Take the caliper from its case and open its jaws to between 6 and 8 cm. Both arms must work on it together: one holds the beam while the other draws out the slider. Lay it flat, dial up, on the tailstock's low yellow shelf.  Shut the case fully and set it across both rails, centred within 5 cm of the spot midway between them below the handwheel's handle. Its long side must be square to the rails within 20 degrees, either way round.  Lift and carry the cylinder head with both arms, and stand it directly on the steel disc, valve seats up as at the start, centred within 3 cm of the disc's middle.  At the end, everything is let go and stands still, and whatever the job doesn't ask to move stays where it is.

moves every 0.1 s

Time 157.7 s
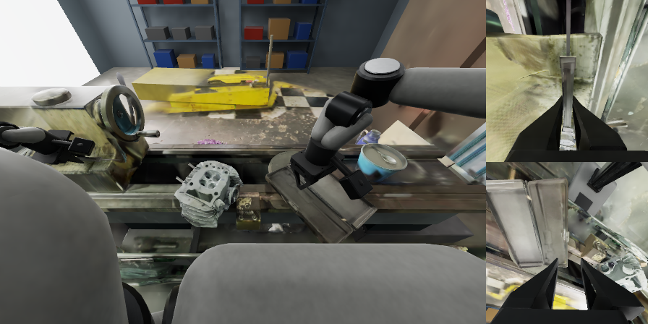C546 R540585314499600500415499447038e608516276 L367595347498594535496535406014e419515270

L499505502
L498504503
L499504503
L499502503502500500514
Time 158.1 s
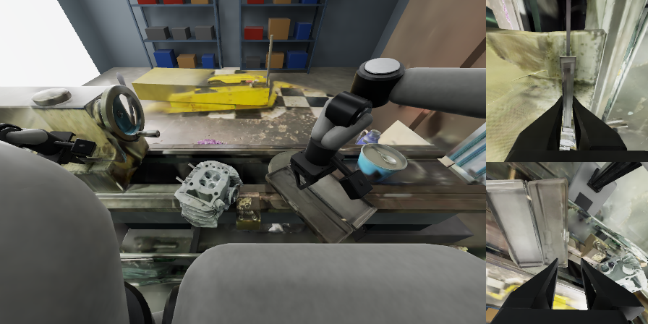C546 R540585314499600500415499447038e608516276 L366596347498594535497535406015e419517271

L501501502502501500514
L501501502501501500512
L501502500
L501502499
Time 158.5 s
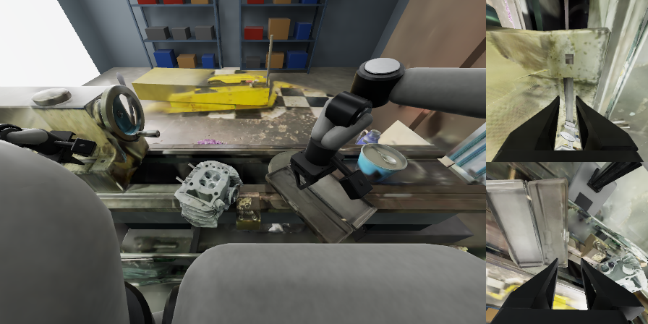C546 R540585314499600500415499447038e608516276 L366596348498593537496537407026e419517272

L501502499
L501502499
L501502499
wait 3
R500507500 L500488493
R500514500 L500474487
R498517498499501500500 L504469479
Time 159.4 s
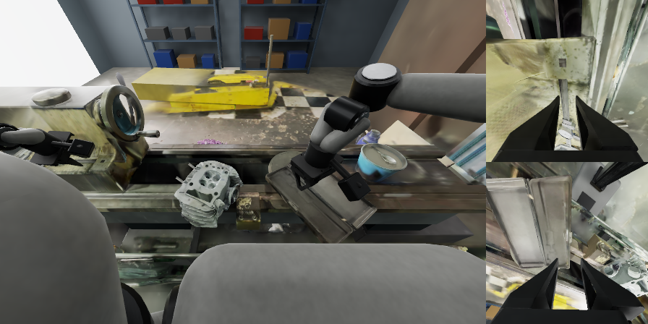C546 R541588315501600501415501448038e608518277 L367593345498594535495535407026e418513267

R496515497 L505466475
R496512498 L506473475
R497512498 L510477476
R497513498 L515480474501500499500
